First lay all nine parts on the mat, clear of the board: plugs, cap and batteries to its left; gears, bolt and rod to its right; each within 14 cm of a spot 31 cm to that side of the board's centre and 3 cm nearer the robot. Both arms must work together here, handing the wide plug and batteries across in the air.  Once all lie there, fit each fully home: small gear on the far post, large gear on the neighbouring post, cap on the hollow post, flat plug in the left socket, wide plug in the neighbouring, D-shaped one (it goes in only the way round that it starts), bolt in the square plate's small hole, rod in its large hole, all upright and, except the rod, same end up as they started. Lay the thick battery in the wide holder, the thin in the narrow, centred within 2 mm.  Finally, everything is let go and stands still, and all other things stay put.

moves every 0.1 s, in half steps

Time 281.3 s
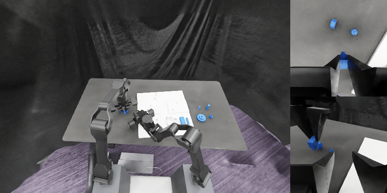C551 R479691367447524581583499555031 L457692368494600494594508534009

L423540471485528496500
L428538467484528494500
L437534467485528491500
L444530468488524492500
L454524471491520491500
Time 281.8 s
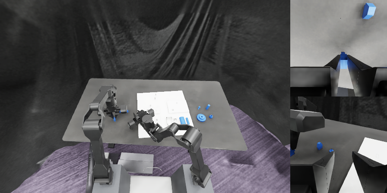C551 R479691367447524581583499555031 L440701360498598483599503511009

L468518477495514494500
L481510487496508495500
L493504494
hold
hold
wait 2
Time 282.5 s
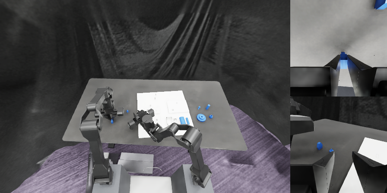C551 R479691367447524581583499555031 L437702358500598481600501506009

R500488500496502500514 L500504500
R500478500492502497514 L500508500
R500470500489502496507 L500510500
R502472499490502498500 L500510500
R502474499490504498500 L500506500
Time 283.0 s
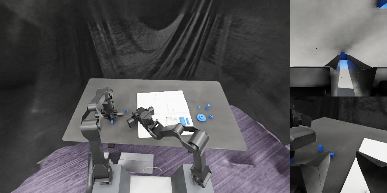C551 R479686367449531580584501554045 L437704357501598481600501506009

R502472499492504497500 L499504498
R500470500491504495500 L500504500
R499470498489502496500
R502470499490502498500 L500502500
R500472500490502498500 L500502500
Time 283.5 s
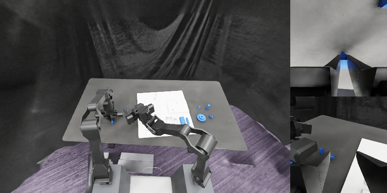C551 R479678367452539579586502551045 L437705357501598480600501506009

R499472498489504496500 L502504499
R499476498492504497500
R501476497492502497500 L500502500501500502521
R502474499492502497500 L500500500501500502521
R500470500490502498500 L500500500500500500513
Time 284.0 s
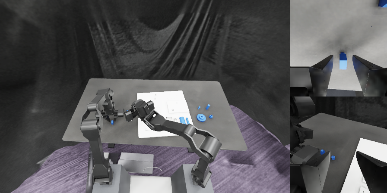C551 R479672366455546577587503549045 L437705357500598481600501506033

R500470500490504498500
R502470499490504498500
R501472497489502496500
R502470499489502496500
R500476500492502497500
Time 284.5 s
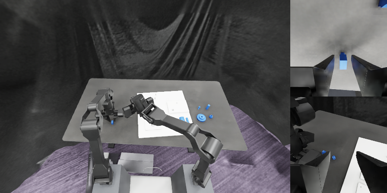C551 R479665366458553574588505546045 L437705357500598481600501506029

R501462497489504496500 L500482500503502501500
R501446497482506495500 L500462500504502500500
R501460497488504497500 L502466504518506496522
R500488500 L503480503530510493522
R500506500 L503494503522506495511
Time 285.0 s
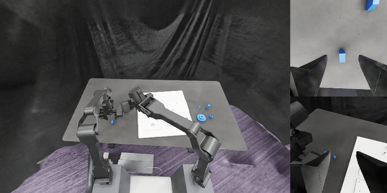C551 R479657366462560570590507543045 L438699358502600494600498501053

L504494505523506494500
L505492502530508493500
L503494501522508495500
L503494503520508495500
L503492503526508495500
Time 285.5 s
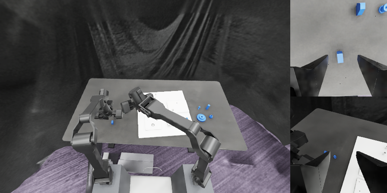C551 R479657366462561570590507543045 L439697358507599513600494494051

L503494503524506495500
L502492504524508495500
L503492503528510494500
L503494503523508494500
L503494503522508495500
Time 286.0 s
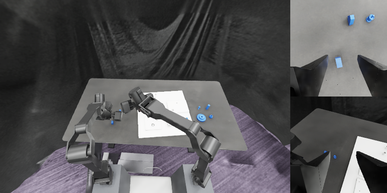C551 R479657366462561570590507543045 L439696358513593533599491486051

L503492503526508495500
L504494500523508496500
L503492503524508495500
L505492502530510493500
L503494501523508494500
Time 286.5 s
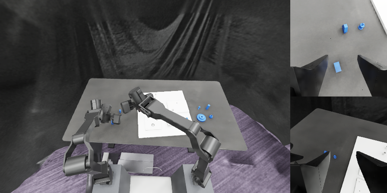C551 R479657366462561570590507543045 L440694359521583552597490477051

L503494501518506496500
L503494501518506496500
L503498501512504497500
hold
hold
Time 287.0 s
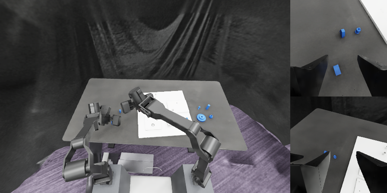C551 R479657366462561570590507543045 L441693359524577559596491473051

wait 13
R511512506496502495500
R548536522487506486500
R600570540476512476500
R647600547463518466500
R683616535451520465500
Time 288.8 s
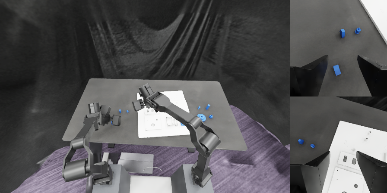C551 R502671373481579559594498534045 L441693359524577559596491473051

R705614510441522467500
R708608480436524474500
R699590453435526483500
R672572435438524493500
R637552429445522499500
